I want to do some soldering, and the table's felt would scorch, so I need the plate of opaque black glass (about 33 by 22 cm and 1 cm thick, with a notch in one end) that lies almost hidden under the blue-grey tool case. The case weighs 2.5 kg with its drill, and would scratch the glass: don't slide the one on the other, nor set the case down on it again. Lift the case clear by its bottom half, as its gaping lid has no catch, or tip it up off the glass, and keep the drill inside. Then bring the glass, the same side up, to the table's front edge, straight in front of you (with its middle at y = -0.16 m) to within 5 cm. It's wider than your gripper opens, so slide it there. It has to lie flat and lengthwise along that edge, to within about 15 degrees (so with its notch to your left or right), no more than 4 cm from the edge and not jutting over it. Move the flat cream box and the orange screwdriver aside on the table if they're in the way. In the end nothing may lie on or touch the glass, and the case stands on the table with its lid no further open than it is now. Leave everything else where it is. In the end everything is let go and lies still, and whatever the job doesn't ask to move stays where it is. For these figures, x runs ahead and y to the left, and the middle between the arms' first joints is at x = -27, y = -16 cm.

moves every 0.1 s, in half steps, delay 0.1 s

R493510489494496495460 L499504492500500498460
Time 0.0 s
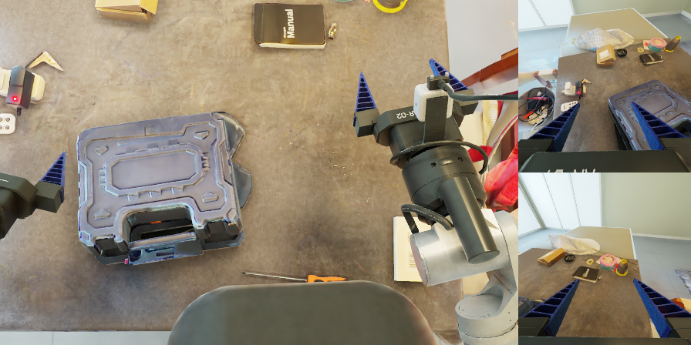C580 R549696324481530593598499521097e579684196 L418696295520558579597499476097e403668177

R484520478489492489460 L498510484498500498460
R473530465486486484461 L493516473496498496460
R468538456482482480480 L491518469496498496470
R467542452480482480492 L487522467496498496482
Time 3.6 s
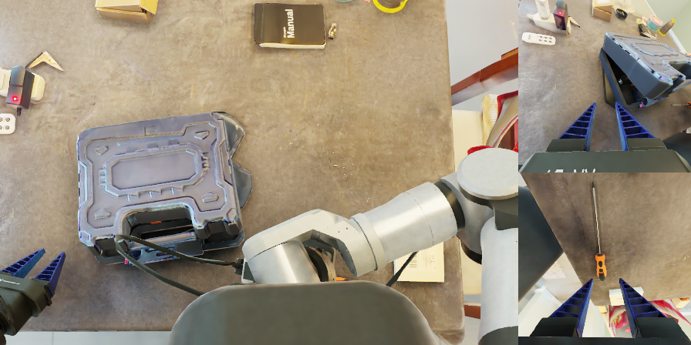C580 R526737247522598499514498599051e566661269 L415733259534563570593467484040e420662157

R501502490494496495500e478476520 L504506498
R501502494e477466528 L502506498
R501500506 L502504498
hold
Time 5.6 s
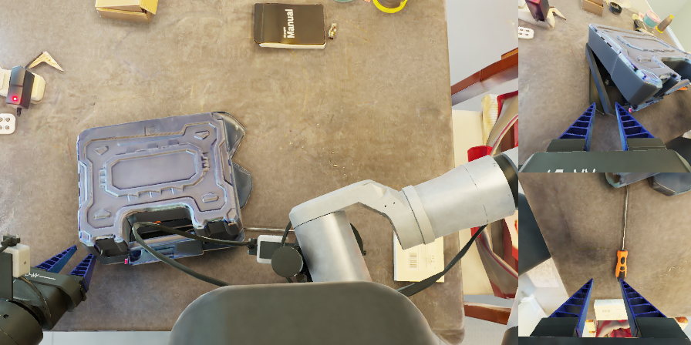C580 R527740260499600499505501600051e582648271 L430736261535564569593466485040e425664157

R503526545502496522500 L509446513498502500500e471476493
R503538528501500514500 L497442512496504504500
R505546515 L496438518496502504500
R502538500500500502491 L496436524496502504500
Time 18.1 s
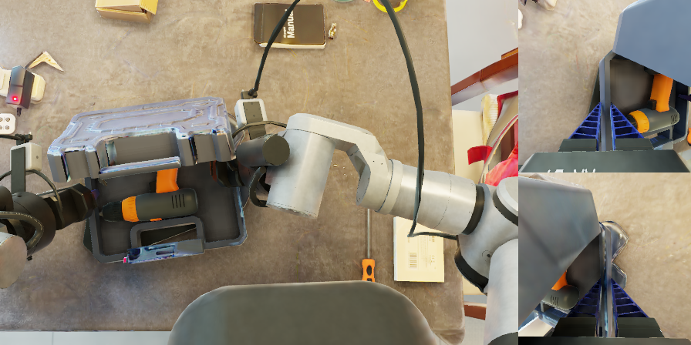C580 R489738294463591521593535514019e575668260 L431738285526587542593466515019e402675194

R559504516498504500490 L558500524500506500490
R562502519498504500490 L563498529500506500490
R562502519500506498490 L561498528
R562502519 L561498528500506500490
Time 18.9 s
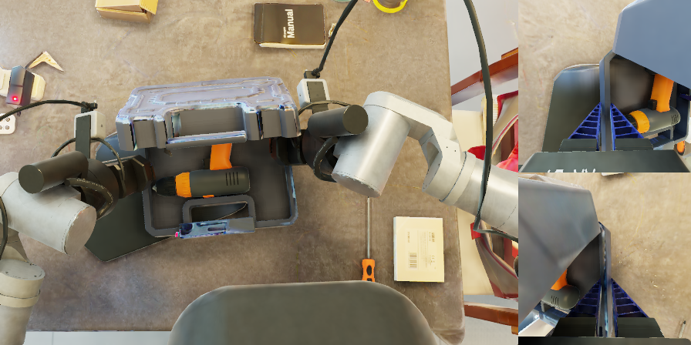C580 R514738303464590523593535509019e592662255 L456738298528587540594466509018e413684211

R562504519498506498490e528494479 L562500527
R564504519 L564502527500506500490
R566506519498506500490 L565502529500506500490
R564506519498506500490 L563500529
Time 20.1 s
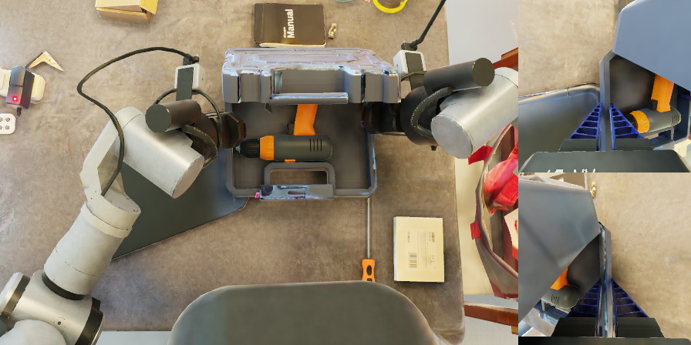C580 R549740315466590526594535502019e605654248 L490740314531587538594466501018e432684237

R566510519498506498490e505502490 L565504529e527478551
R564508519498506498490e503504490 L565502529500504500490e522474555
R561508516498506500490 L561502528502506500490
R539508508 L539500516
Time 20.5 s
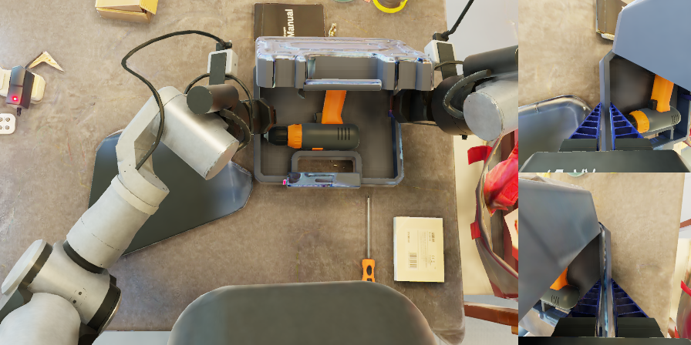C580 R562741320467591527594534499019e606654246 L503741321532587537594466499018e439680246

R534510504498506500490 L533502511
R536510506 L537504516500504500490e512476535
R537510508 L539504516e510472539
R526506505 L525500513
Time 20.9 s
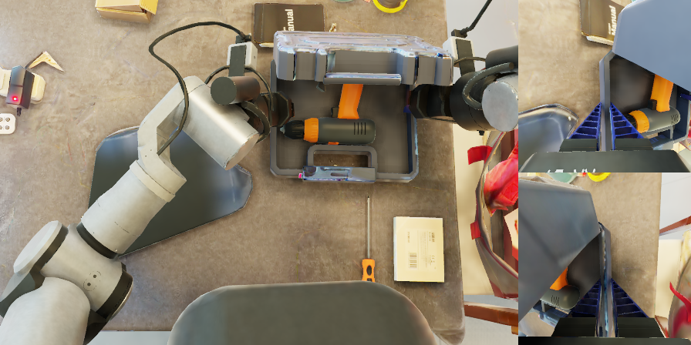C580 R567742321468591527594534498019e606654246 L509743323533587536594466498018e442678250

R518510502 L517504508
R516514502 L516508506
R514514501498504500490 L514510505e500484520
R512510501 L511506507502502500490e496480524
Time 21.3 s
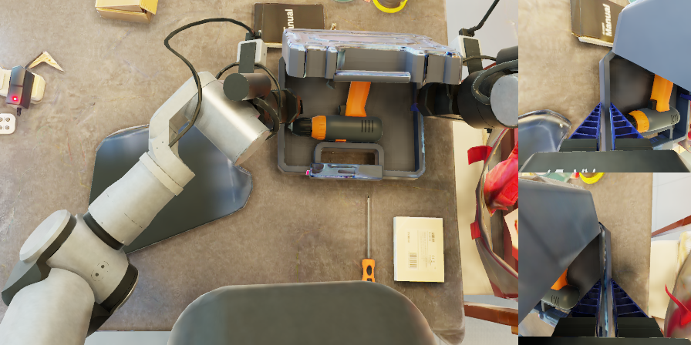C580 R570744322468591528594534496018e605655247 L511745324533587536594465498018e444675253

R508506499 L507502507
R508508499 L508502503
R508510499 L508504503
R508510499 L510506503
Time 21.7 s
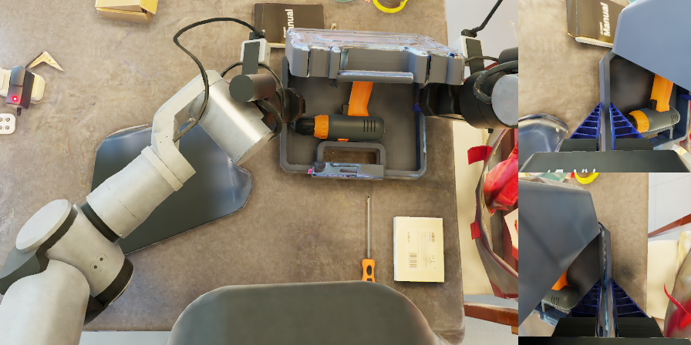C580 R571746322468591528594534496018e605655247 L512746325533587536594466497018e443673256

R510510499 L510506503e500484516
R506506499 L506502503e496484516
L502498504
L504498502
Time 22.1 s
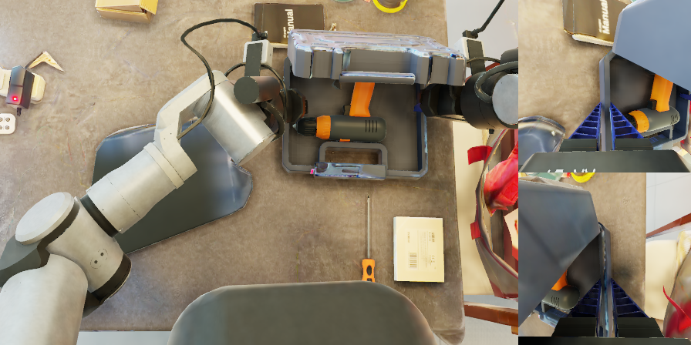C580 R572746323469591528594534496018e604656247 L513747325533587536594466497018e443672257

R502502498 L504498502
R502502498
R502502496
R502502496
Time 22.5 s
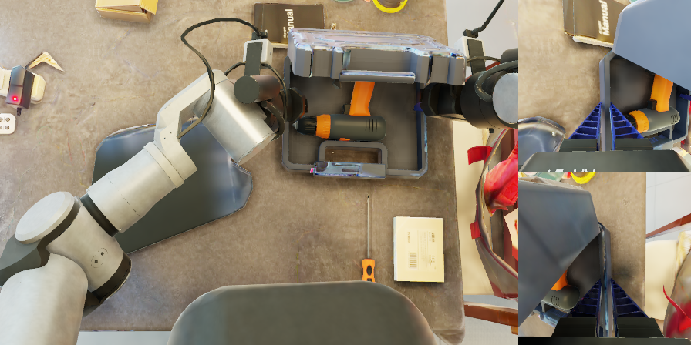C580 R572746323468591528594534496018e604656247 L513747325533587536594466497018e444672257

R502502496
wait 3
R500504498 L500504500
R500506498 L500510500
R500504500500500502523 L500508500500502500523
R500502500500500502523 L498504498498500500523
R500500500500500500518 L494502495498498502518e489488511
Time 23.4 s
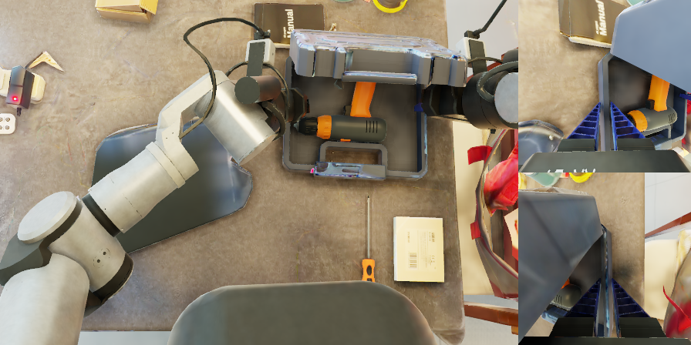C580 R572746323468590528594535495037e604656247 L515746326535586537593465495037e443671258

R501502492 L489506491e485488510
R510480485 L477488486
R520458480 L472470477
R536450484498498500460 L458470476494492501540
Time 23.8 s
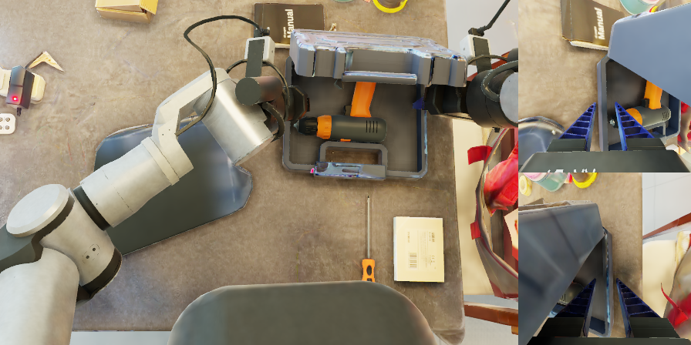C580 R575740321468591528594535495033e608652245 L512741324534587537594465496046e438670259

R541450488500498500460 L446474478490486503540
R542446500502500502475 L440482482487484505533
R536446506499500506495 L445486486490484503513
R527458507 L455496487492486503500
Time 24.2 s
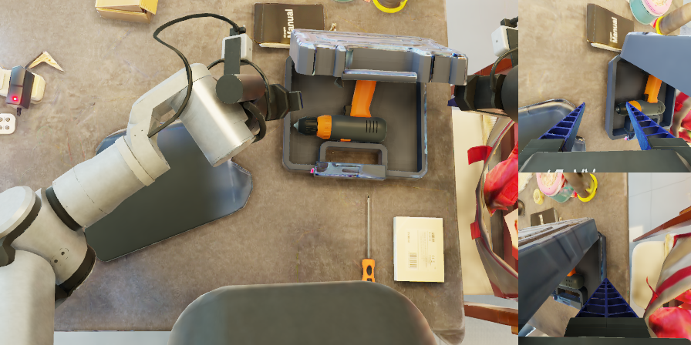C580 R583728322465590528593537496000e612646244 L502735322529589536594466507085e431669258

R516456520503502508500 L457500486492488503500
R503448524505502515500 L453500483490486503500
R507440533504504517500 L449502487490484503500
R505442533502502516500 L451504485490486503500
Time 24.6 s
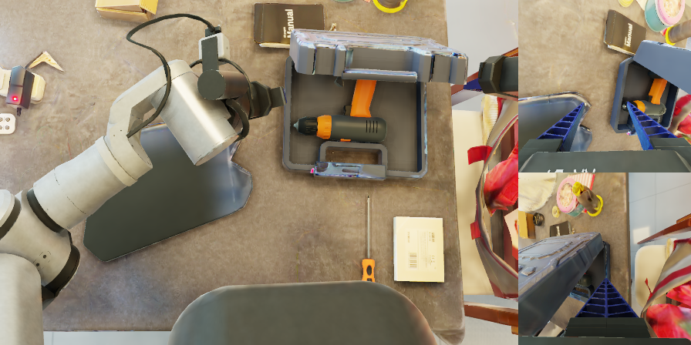C580 R584717328457585531588546496000e612643246 L495733321526591534593467517085e427668258

R502442534504502519500 L447506484489484505500
R500442534504504519500 L447508484489484505500
R498444534504504517500 L450510483490484503500
R494442536504502517500 L446514482488484503500
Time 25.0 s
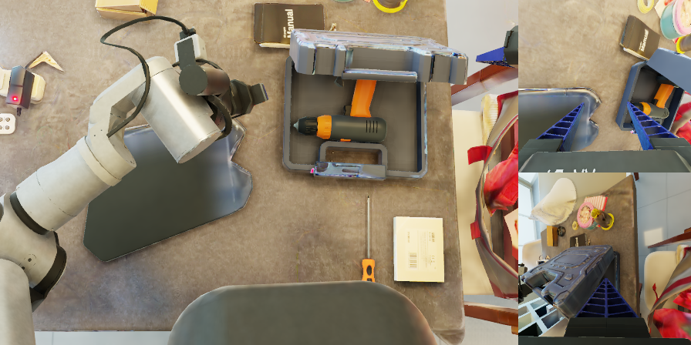C580 R584704335447577535582558496000e609641251 L486732319521593531591469528085e422668256

R493444531502502516500 L448514482489484505500
R473460523503502512500 L440516482487482505500
R450476513501502510500 L432518479485480505500
R436494501 L426518480485476505500
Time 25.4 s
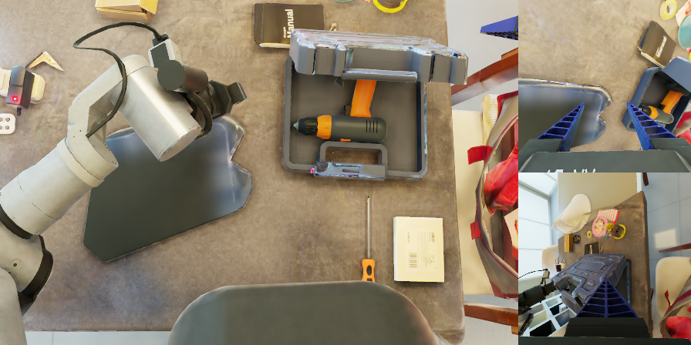C580 R577696340441572538576565496000e608641253 L475733317516595527587473542085e418668254

R432506493 L428518476485476505500
R444520474498496496500e509526475 L428518476485478505500e480508478
R456530457497496492500e514524465 L428518476485478505500e482508478
R474532445497496492500 L428518478485476505500
